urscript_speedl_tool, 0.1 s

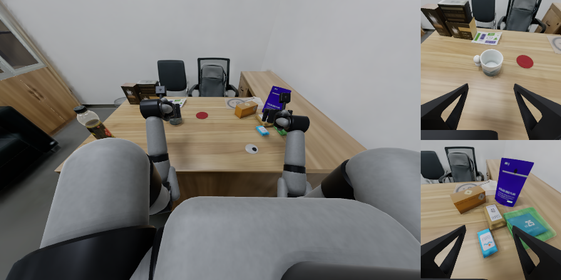R 351 367 558, 12 42 90, 99 0 -13, 89. L -218 349 538, -12 57 81, 99 0 15, 89. Base. Camera 510, 1 72 69, 100 -1 0

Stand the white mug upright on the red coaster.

speedl(in_tool([0.000, 0.000, 0.000, 0.00, 0.00, 0.00]), a=5) # right
rq_move(2) # right
speedl(in_tool([0.000, 0.000, 0.000, 0.00, 0.00, 0.00]), a=5) # left
rq_move(2) # left
set_base([0.050, -0.013, 0.00])
